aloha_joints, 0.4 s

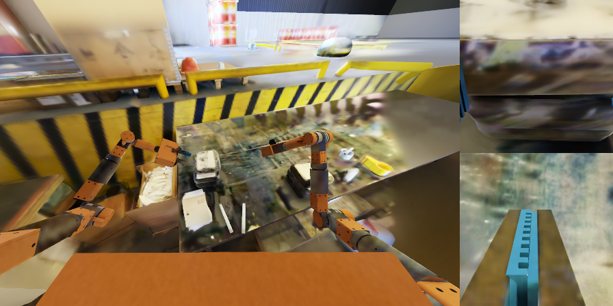R joints 140 -87 -93 -92 19 102 -9, 612 -208 210, 60 26 -75, 37 -93 -3, 0. L joints -127 -66 112 -86 -80 81 53, 592 249 183, 15 -80 -58, -98 -19 0, 64. Torso joints 137. Base. Camera 59 -1 704, 74 1 -67, 0 -100 -2
[-2.222, -1.156, 1.950, -1.504, -1.391, 1.419, 0.922, 0.73, 2.443, -1.516, -1.627, -1.603, 0.339, 1.772, -0.154, 0.00, 0.137, 0.000, 0.000, 0.000]

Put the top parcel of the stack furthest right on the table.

[-2.222, -1.156, 1.950, -1.504, -1.391, 1.419, 0.922, 0.73, 2.455, -1.661, -1.683, -1.478, 0.178, 1.662, -0.078, 0.00, 0.137, 0.000, 0.000, -0.004]
